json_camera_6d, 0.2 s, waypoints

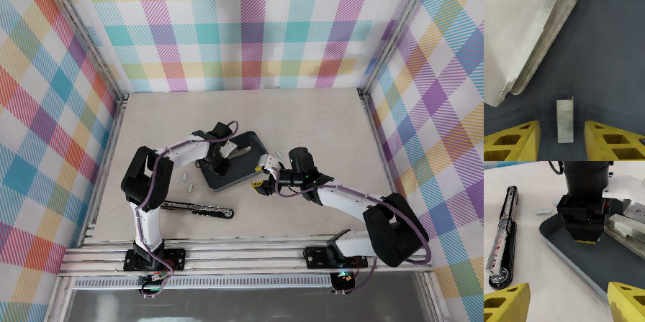R 50 56 921, -86 1 50, 28 -83 48, 54. L -86 30 1053, 12 36 92, 83 48 -29, 32. Camera 951, -1 -50 -87
{"right": {"position": [0.050, 0.056, 0.921], "rotation": [-0.421, -0.556, -0.717, 0.275, -0.831, 0.483], "gripper": 0.054}, "left": {"position": [-0.086, 0.030, 1.053], "rotation": [0.546, -0.801, 0.247, 0.830, 0.475, -0.292], "gripper": 0.032}}

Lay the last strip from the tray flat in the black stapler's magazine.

{"right": {"position": [0.050, 0.055, 0.921], "rotation": [-0.421, -0.554, -0.719, 0.274, -0.833, 0.481], "gripper": 0.055}, "left": {"position": [-0.086, 0.038, 1.060], "rotation": [0.534, -0.805, 0.257, 0.838, 0.465, -0.285], "gripper": 0.031}}
